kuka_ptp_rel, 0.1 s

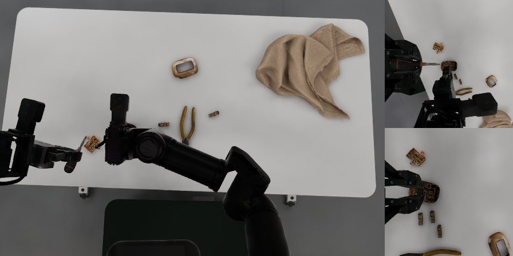R joints -49 -1 70 -79 -116 21 -85, 400 145 43, 25 7 -97, -1 -100 -7, 11. L joints -95 86 -94 -119 137 64 32, 324 253 190, 13 -38 -91, -27 -90 34, 18. Camera 180 -61 1291, 20 0 -98, 2 -100 0

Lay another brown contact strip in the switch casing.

R: PTP_REL {A1 -1.23, A2 -0.32, A3 2.08, A4 0.18, A5 -1.14, A6 -1.34, A7 1.01}
R: GRIP(0.0)
L: PTP_REL {A1 -0.03, A2 -0.11, A3 0.00, A4 -0.10, A5 0.20, A6 -0.04, A7 0.49}
L: GRIP(0.0)
